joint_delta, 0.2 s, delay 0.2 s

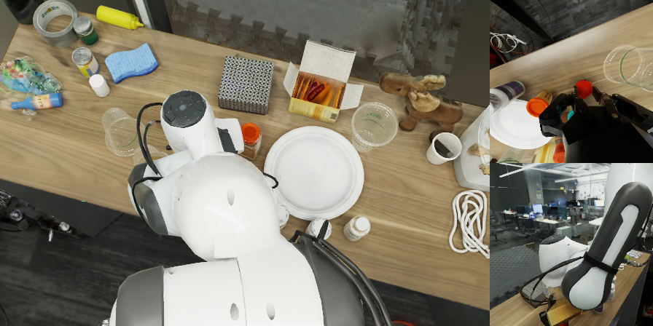R joints 12 39 9 -118 -17 155 54, 530 229 38, -1 0 -100, 34 94 -1, 36. Camera 259 62 1082, 28 8 -96, 26 -97 0

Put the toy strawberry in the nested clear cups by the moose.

R462381541467536416464464
